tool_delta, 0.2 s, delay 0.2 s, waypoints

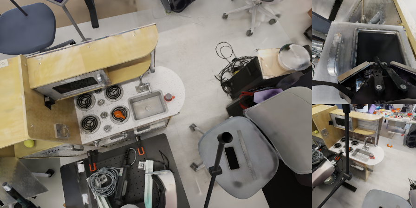R -645 737 -105, 36 77 53, -84 2 55, 0. Camera 1070, 0 96 29, 100 0 0

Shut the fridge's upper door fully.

R440495545471483472500
